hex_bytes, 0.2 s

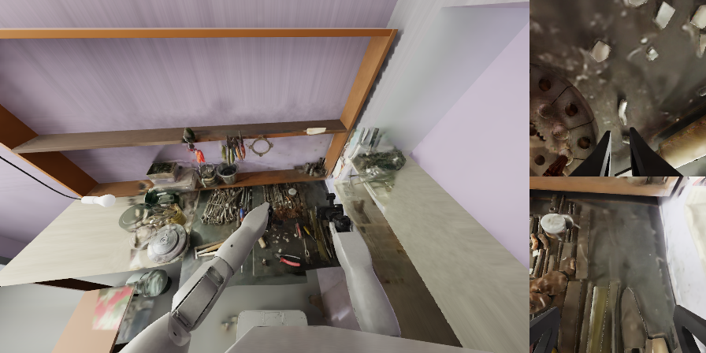R 344 725 446, 8 61 79, 99 -14 1, 89. L 7 885 399, 0 100 1, -22 1 -98, 15. Base. Camera 924, 0 73 69, 100 0 0

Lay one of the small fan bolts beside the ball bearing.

80080080080080080002481380581880E805806CF4800800800
